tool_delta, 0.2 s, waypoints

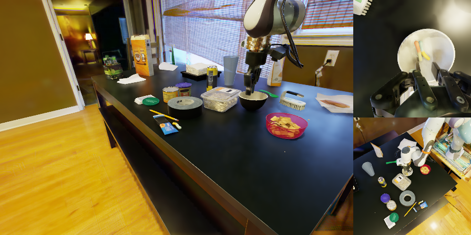R 301 244 704, -2 100 2, -65 1 -76, 29. Camera 324, -3 45 89, 100 6 0

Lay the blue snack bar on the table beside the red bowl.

R486541482499503506506
